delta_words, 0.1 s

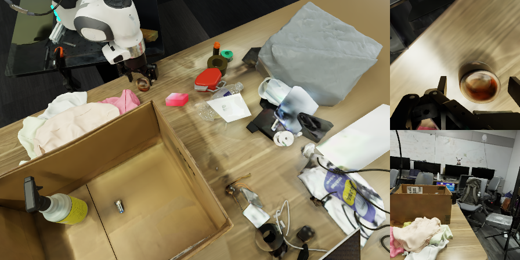R -204 769 597, -1 100 0, 98 0 -21, 75. Camera 797, 0 89 45, 100 0 0

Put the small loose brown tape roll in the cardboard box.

R right 3 down 8 near 3 tipaway 0 close 1
